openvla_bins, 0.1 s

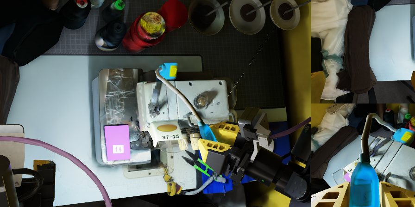R 96 61 752, -85 -44 30, 53 -61 60, 27. L -227 95 603, -33 -37 87, 94 0 35, 93. Camera 951, 36 -10 -93

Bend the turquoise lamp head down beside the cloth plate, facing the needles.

125 128 122 118 136 131 46 128 128 128 128 128 128 255
